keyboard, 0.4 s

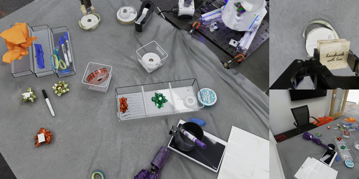R -217 771 807, 15 98 -15, 48 -21 -85, 54. Camera 863, 0 89 45, 100 0 0

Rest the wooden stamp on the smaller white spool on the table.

> f2 x40
